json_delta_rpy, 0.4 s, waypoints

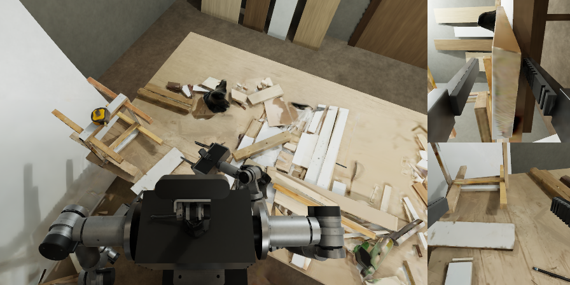R 406 57 265, 57 74 -37, 79 -61 -1, 92. L 286 315 11, 86 -52 0, 0 0 -100, 40. Camera -144 -38 1314, 49 -1 -87, -1 -100 1

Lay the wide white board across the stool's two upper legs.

{"right": {"position": {"x": 0.2, "y": 0.5, "z": 0.3}, "rotation": {"roll": 0.1, "pitch": -0.2, "yaw": -0.1}, "grip": 0.65}, "left": {"rotation": {"roll": -0.5, "pitch": 0.0, "yaw": 0.8}, "grip": 0.00}}
